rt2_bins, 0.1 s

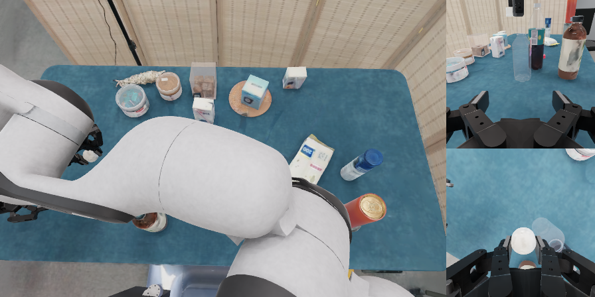R 424 336 223, 2 -1 -100, 67 -74 2, 31. L 349 485 113, 41 -87 -27, -91 -42 -3, 85. Camera 235 -28 840, 36 5 -93, 10 -99 -1

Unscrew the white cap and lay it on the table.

0 128 134 118 128 128 140 255 125 135 131 129 128 128 0
